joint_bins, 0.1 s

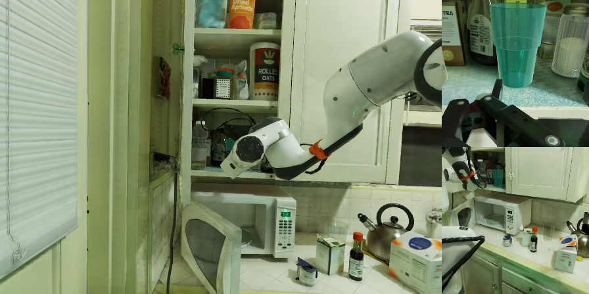R joints 14 -1 -2 -116 -109 139 -59, 720 43 431, 88 -45 -15, -46 -89 -1, 89. Camera -86 509 516, 91 -42 -5, -41 -91 4

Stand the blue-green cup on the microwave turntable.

127 128 129 128 128 128 128 255
